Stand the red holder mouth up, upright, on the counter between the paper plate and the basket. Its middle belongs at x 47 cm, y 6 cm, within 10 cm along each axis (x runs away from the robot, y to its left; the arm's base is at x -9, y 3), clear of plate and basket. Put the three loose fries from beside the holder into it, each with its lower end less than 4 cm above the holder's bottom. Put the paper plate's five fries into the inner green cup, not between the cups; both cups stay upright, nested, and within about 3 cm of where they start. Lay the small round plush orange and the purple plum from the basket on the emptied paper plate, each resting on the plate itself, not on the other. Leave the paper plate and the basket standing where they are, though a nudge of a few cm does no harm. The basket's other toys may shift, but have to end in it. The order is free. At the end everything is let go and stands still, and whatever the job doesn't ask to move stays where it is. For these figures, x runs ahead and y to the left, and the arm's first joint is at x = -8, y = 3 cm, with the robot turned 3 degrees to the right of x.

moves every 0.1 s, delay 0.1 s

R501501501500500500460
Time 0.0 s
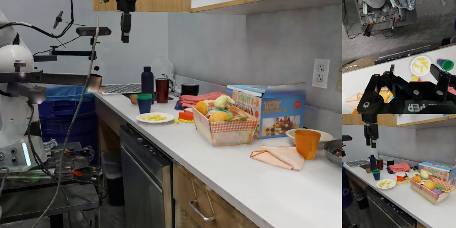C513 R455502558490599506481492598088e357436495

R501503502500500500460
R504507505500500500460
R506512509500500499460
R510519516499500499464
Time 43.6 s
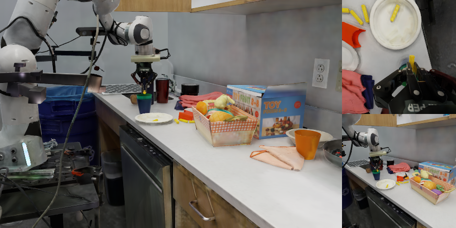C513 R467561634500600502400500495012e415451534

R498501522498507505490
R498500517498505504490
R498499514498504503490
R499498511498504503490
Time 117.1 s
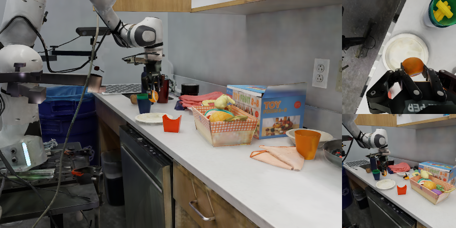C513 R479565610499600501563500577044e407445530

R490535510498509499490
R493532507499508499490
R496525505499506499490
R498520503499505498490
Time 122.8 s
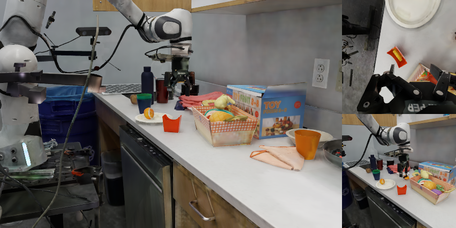C513 R509558569498600494577506564088e413445522

R526501470502499503500
R521500476503499503500
R522501475503499502500
R524501474503499502500
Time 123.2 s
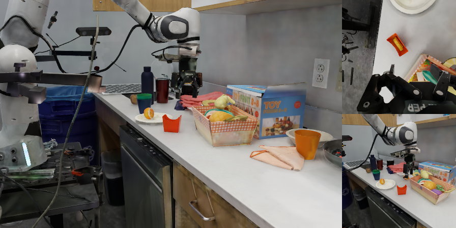C513 R516558560497600493577507564088e416446521

R527501470502499502500
R520501478502499502500
R522501477502499502500
R523502476503499502500
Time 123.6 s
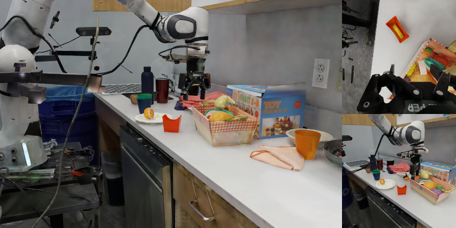C513 R524558551496600492577508563088e420448519

R525501473503500502500
R529501468503500503500
R530501466502500503500
R527502473503499502500
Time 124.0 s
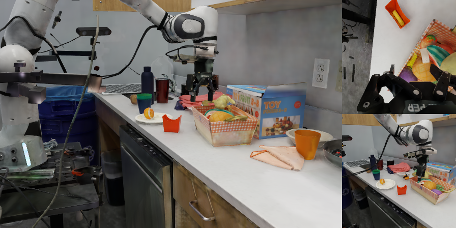C513 R531558540495600492578509562088e424451518

R527502474503499502500
R526502476503499502500
R522502481503499502500
R520501483503499502500
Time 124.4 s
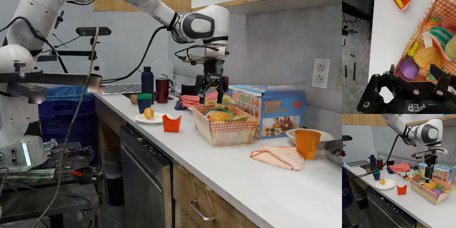C513 R538558532494599491579510561088e429455517

R518501485503499501500
R517501487503499501500
R512501492503499501500
R511502493503499501500
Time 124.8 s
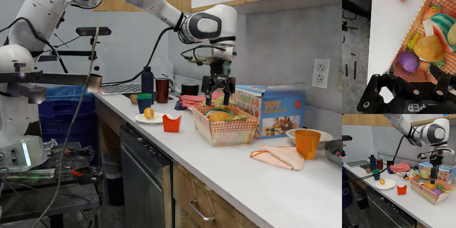C513 R542558527493599491579511560088e432457516

R509503494503499501500
R509503494503499501500
R508503494503499501500
R507505496503499501500
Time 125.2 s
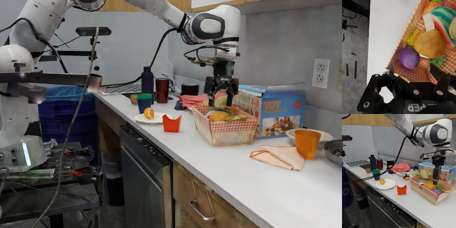C513 R544559525493599490579512560088e434459516

R506507497504499501500
R505508498504499501500
R504506499504498501500
R504503499504498501500
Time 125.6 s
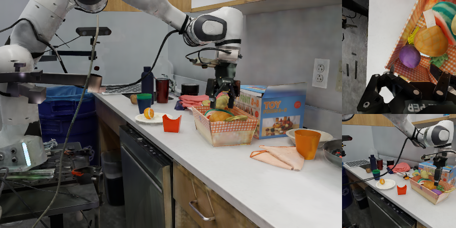C513 R545561524492599490580512559088e436460516

R504501500504498500500
R503500501504499500500
R502500501504499500500
R502500501503499500500
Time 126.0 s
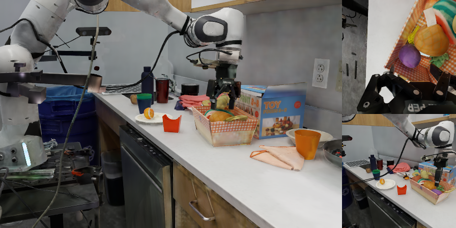C513 R546561524492599491579512560088e436461516

R502500500
hold
hold
hold
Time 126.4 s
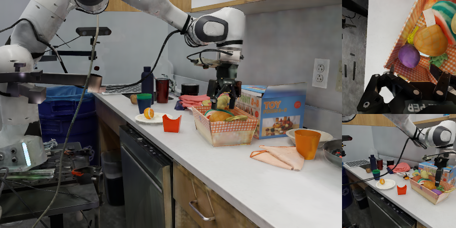C513 R546561524492599493579511560088e436461515

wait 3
R500506500
R501511499
R501524497
R503534496
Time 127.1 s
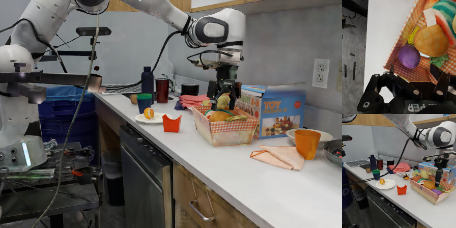C513 R546563523491599493579512561088e437463515

R504539497
R504541498
R504533500
R505526501
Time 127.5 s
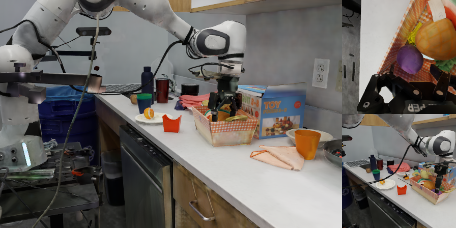C513 R547575523490599492579512560088e440466516

R507519502
R509516502
R510514502
R510514502
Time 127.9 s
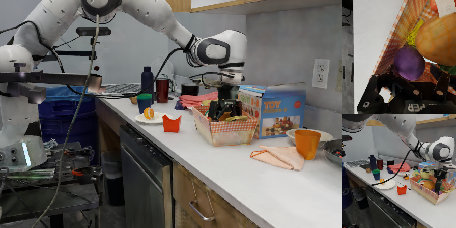C513 R548580523490599492579513560088e442469516

R509510502
R507507502
R506503502
R505501501
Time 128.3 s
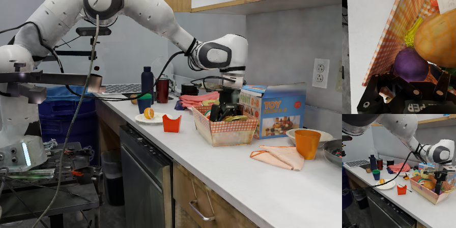C513 R549583523490599492579513560088e444472517

R505500501501500498460
R504500501501500498460
R503501501501500499460
R501501500501500499460
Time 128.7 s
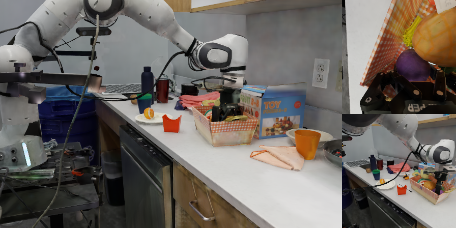C513 R550583523491599493579511560072e444472516

R501501500500500500460
R500501500500500500460
R499495500500500500460
R499489500
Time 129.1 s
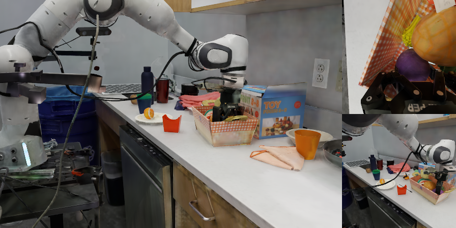C513 R550583524492599493579510560070e444471516

R499473500
R498458500501500500490
R496441499502500498490
R492429499503500497490
R488428500504500497490
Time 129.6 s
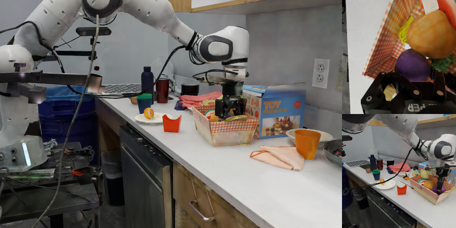C513 R554571524497600495579506561070e442468515

R483433501505500497490
R476452505504500499490
R471469509
R465485517
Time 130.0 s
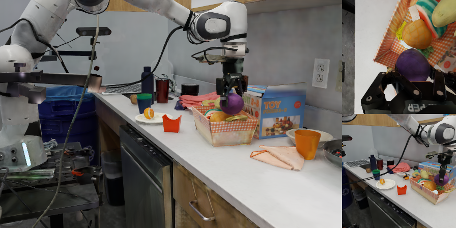C513 R554555525502600499579499561070e436461514

R461494523
R457497530499501503490
R455497534499502502490
R463495526
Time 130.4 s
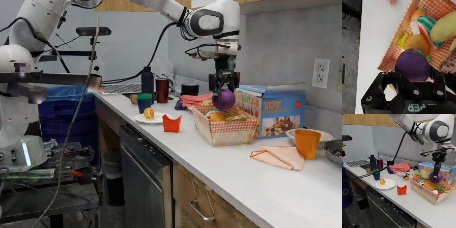C513 R547554533500600501578500563070e432457515

R462494524498502501490
R461494524497502500490
R462495522497503500490
R459496526497503500490
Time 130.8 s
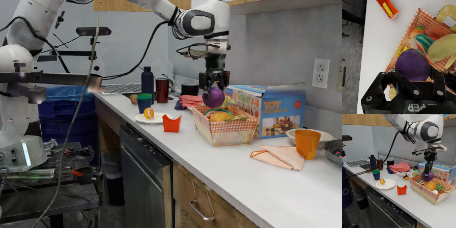C513 R539553543498600501578500563070e427453517

R458496527497503500490
R457496528497502500490
R457496528497502500490
R456495528497502500490
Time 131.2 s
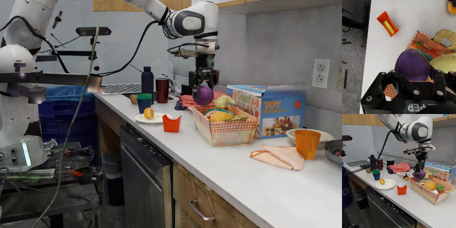C513 R530553553498600501578501563070e422450519

R456495528496502499490
R465496518496503499490
R465496518497503499490
R465496519497503499490
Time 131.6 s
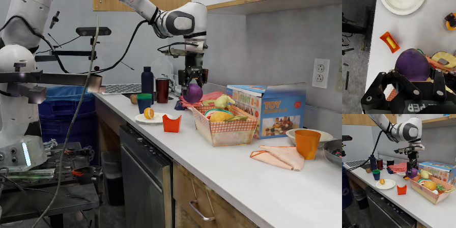C513 R521553564497600500578502563070e418447520

R462497523497502499490
R468497517497502499490
R467497518497502499490
R466496519497502499490
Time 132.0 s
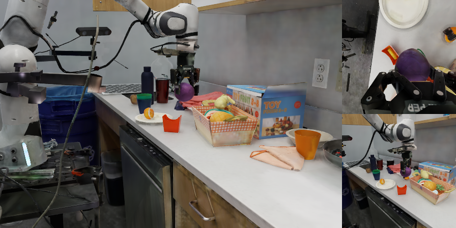C513 R513553573497600500578503563069e414445522

R464497523497502499490
R461497527497502499490
R460497528497503499490
R464497523497503499490
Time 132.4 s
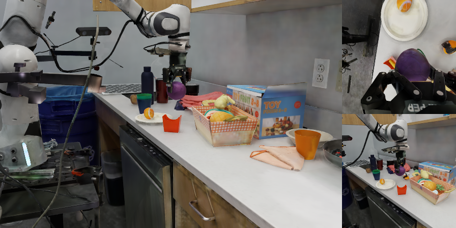C513 R505553583496600500578503563069e411444523

R465503521497503499490
R466509520497502499490
R471510515497502499490
R474519513496502499490
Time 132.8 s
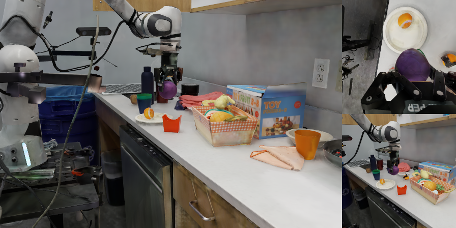C513 R496554593495600500578504563069e409444525

R477527512496502498490
R481529510497502498490
R483536509497502499490
R486538506497502499490
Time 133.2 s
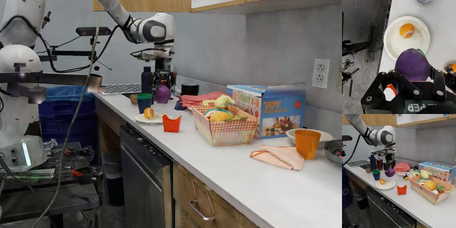C513 R489561599495600499578504563069e409445528

R488536504497502499490
R491526501497502499490
R493522499497502498490
R495518497497502498490
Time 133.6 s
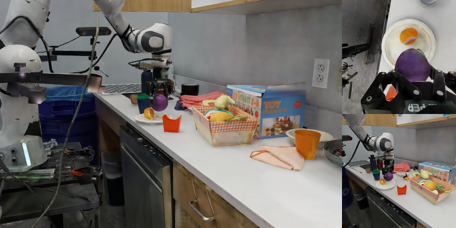C513 R486571601494600499578505563069e412448531

R495517497497502498490
R495516496497502498490
R495515496497502498490
R495512496497502498490
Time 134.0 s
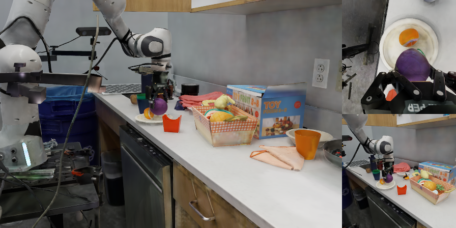C513 R486576602495600498578505562069e413449533

R496511495498502499490
R496510495498502499490
R496511494498502499490
R496510494498502499490
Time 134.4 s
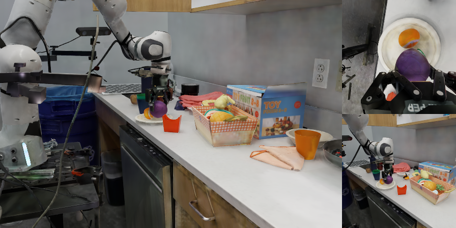C513 R486579602495600498578505562069e414450534

R496507494498502499490
R496504494498502499490
R496502494498502498490
R496501494498502498490
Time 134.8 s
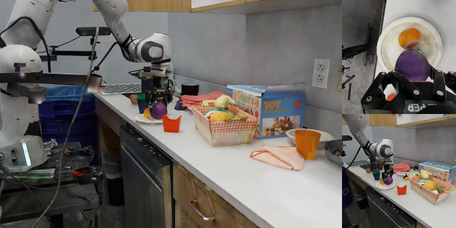C513 R486580602495600498578505562069e415451534

R496500494
R496499495
R498497496
R499496497
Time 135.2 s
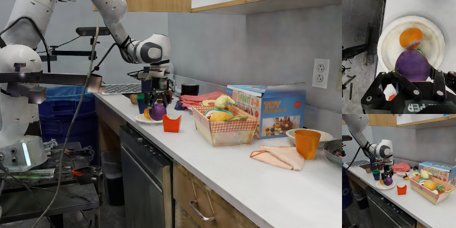C513 R485582602496600497579505561069e415451534

R500496497
R500497498
hold
hold
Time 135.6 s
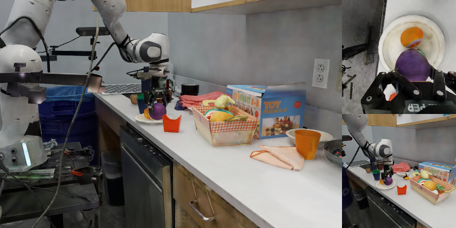C513 R485580601496600497579505561069e414450534

hold
hold
hold
R501501501500499501518
R501501501500499501518
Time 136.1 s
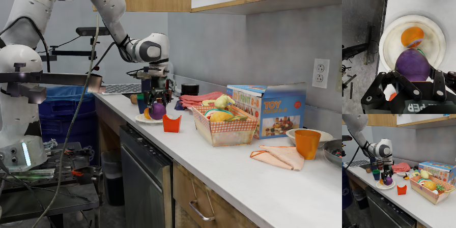C513 R485580601496600497579505561069e414450534

R501501501500499501518
R501501501500499501511
R501496501
R501492501
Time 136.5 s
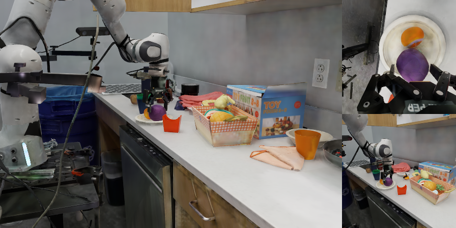C513 R485580601496600497579505561087e413450534

R501479501
R500466500
R499454499
R498447499
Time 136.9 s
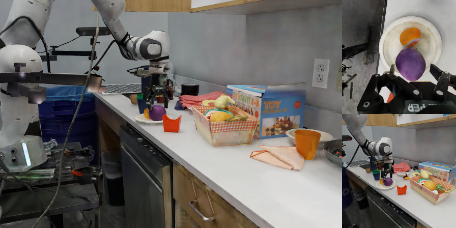C513 R485576601497600497579505561087e412449533

R497450498
R497456498
R496471499
R497483499
